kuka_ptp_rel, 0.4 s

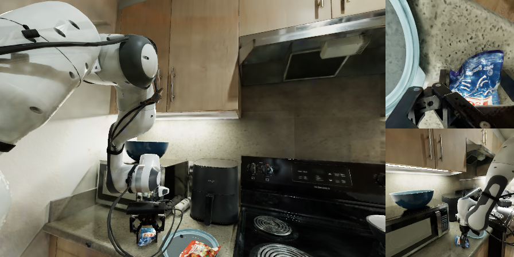R joints -2 29 12 -129 -17 157 -2, 526 104 12, 1 -2 -100, -45 89 -3, 70. Camera -25 -299 424, 93 37 7, 37 -93 3

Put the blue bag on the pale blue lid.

PTP_REL {A1 -2.97, A2 -5.53, A3 1.90, A4 -1.39, A5 3.36, A6 -4.12, A7 -0.86}
GRIP(29.3)
